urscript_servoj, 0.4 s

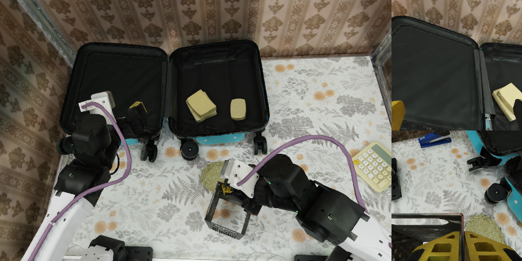R joints 49 62 55 -30 -17 -13, 172 -15 243, 26 77 -58, 95 -31 1, 2. L joints -15 61 51 -14 -14 -15, 360 269 274, 92 5 -40, 12 -98 16, 93. Camera 14 -12 898, 41 11 -90, 5 -99 -10
servoj([0.8571, 1.0768, 0.9586, -0.5213, -0.2953, -0.2292]) # right
rq_move(249) # right
servoj([-0.2611, 1.0604, 0.8966, -0.2450, -0.2400, -0.2695]) # left
rq_move(0) # left

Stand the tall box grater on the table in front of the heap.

servoj([0.8570, 1.0713, 0.8288, -0.4111, -0.2959, -0.2283]) # right
rq_move(255) # right
